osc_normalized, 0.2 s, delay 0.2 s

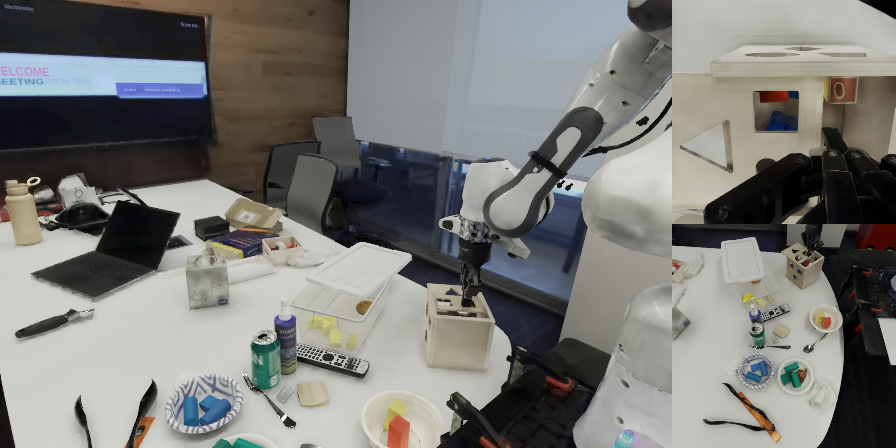R 399 -233 156, 1 0 -100, -67 74 0, 0. Camera -38 571 649, 71 -62 -33, -65 -76 2

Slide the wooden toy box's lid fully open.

[0.000, -0.004, -0.053, -0.004, 0.000, -0.003, 1.00]
